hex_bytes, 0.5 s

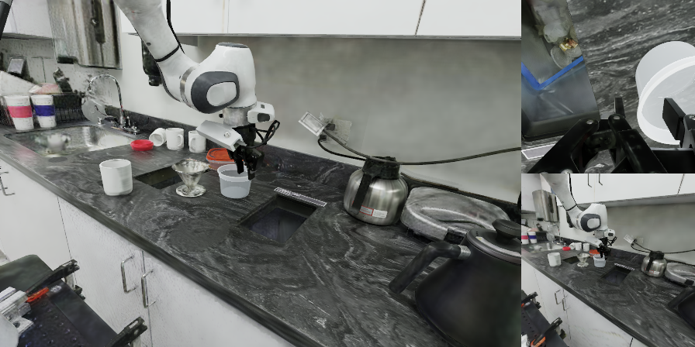R -21 277 713, 12 96 25, -73 -9 68, 42. Camera 369, 3 36 93, 100 -8 0

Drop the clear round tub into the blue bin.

7FF8008B9800800800872
